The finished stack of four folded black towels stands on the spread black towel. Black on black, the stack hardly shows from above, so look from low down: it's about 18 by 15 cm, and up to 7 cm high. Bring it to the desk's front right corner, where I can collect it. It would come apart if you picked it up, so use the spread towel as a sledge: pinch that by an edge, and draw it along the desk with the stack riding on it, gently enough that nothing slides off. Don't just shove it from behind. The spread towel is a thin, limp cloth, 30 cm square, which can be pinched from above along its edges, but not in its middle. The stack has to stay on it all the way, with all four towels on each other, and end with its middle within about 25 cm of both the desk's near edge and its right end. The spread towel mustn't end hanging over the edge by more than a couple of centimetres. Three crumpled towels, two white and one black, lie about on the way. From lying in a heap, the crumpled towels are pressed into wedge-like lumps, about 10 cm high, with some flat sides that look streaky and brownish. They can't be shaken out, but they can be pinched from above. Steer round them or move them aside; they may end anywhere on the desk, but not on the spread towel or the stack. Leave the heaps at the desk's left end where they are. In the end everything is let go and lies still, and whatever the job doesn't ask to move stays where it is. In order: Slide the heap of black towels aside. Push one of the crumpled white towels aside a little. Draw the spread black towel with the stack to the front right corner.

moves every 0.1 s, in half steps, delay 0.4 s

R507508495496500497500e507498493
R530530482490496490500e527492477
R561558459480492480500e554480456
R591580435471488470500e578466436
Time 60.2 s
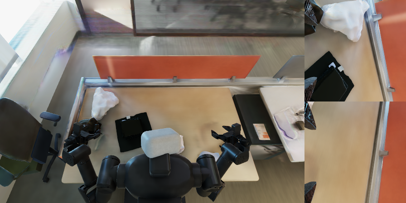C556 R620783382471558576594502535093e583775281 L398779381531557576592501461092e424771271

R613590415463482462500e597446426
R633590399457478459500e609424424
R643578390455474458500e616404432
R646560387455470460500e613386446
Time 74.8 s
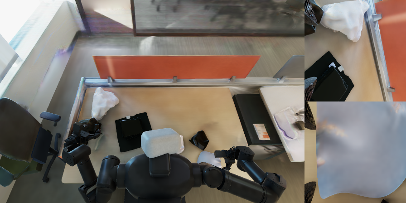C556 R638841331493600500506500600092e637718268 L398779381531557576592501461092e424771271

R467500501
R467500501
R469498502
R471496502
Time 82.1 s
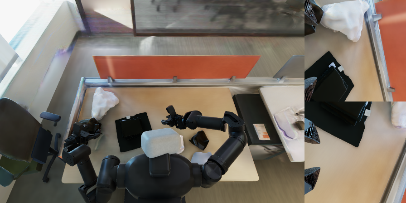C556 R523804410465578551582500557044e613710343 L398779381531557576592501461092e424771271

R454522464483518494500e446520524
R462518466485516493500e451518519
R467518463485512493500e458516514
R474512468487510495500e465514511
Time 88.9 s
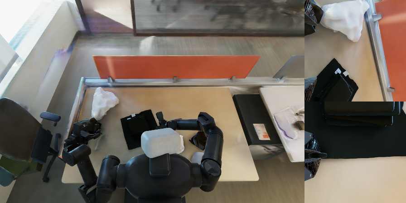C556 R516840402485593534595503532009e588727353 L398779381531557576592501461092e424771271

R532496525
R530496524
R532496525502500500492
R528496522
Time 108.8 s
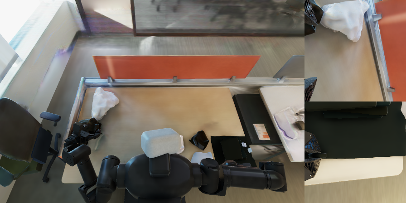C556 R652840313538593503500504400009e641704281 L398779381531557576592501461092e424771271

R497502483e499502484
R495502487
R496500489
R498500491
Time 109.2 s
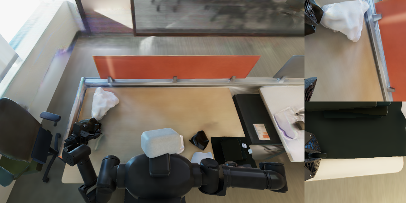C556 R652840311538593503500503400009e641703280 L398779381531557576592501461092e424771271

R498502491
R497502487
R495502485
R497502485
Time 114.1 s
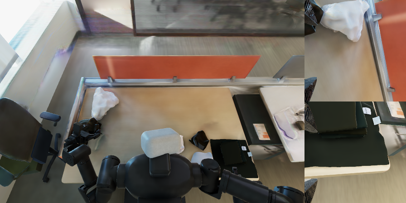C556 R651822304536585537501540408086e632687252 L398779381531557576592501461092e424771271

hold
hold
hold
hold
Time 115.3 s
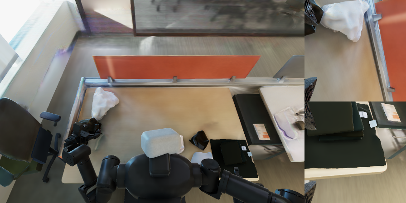C556 R652820304538583540500543410092e631686250 L398779381531557576592501461092e424771271

done
